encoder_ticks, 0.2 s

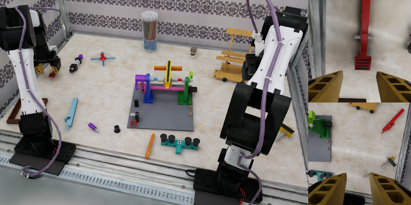R joints -16 66 77 -78 -11 -24, 234 -335 248, 41 7 -91, 18 -98 0, 35. L joints 29 123 96 -64 1 12, 360 483 40, -3 -2 -100, 26 -97 1, 51. Camera -433 -181 755, 69 17 -70, 23 -97 -1
1872,2796,2920,1165,1927,1771,35,2379,3452,3136,1322,2061,2185,51

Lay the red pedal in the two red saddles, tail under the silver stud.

1872,2796,2920,1165,1927,1771,36,2371,3457,3102,1374,2059,2186,52
